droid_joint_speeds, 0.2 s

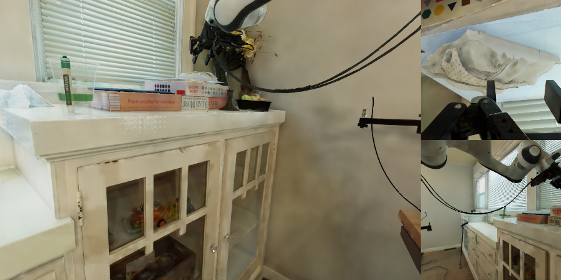R joints -3 37 -21 -68 -10 148 30, 844 -304 191, 57 -45 -69, 62 79 0, 50. Camera 396 509 63, 42 -89 -20, -90 -44 6

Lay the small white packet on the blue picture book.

[0.55, -0.37, -0.46, -0.68, -0.51, 0.09, 0.78, 0.27]
